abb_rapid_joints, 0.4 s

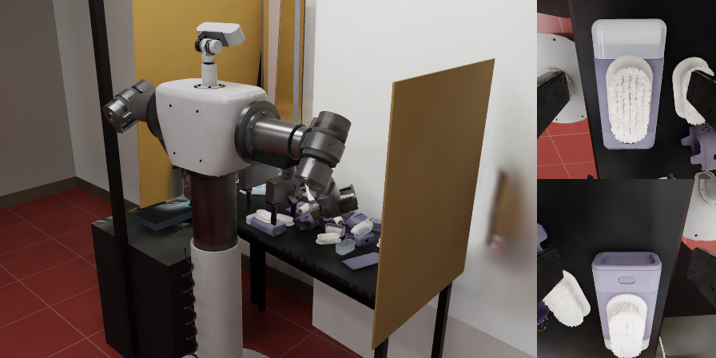R joints 144 -109 -126 -68 26 114 148, 386 34 80, 2 12 -99, -99 15 0, 91. L joints -113 -100 142 -109 -17 129 -144, 403 169 92, 0 -2 -100, 99 -15 0, 88. Camera -1029 -1089 894, 72 61 -34, 65 -76 0
T_ROB_R: MoveAbsJ [144.1,-109.1,-125.5,-67.8,25.6,114.4,147.7], vmax, fine, tool0;
T_ROB_R: g_MoveTo 90.6;
T_ROB_L: MoveAbsJ [-113.2,-99.6,142.4,-109.1,-17.0,128.7,-144.4], vmax, fine, tool0;
T_ROB_L: g_MoveTo 88.1;

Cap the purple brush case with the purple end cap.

Stop;
